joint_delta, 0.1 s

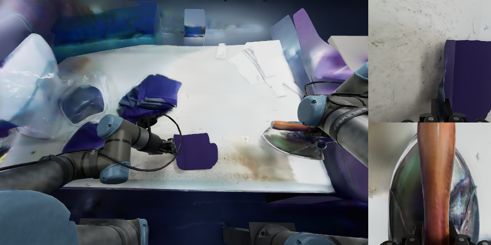R joints -94 -88 -125 -58 89 -86, 401 -468 120, 0 0 -100, 99 -13 1, 31. L joints -83 -92 -149 -30 56 -1, 336 62 34, 8 -57 -82, 13 -81 57, 9. Camera 76 2 746, 49 2 -87, 2 -100 -1

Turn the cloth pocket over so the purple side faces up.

R500500500500500500469 L501498499502500501521
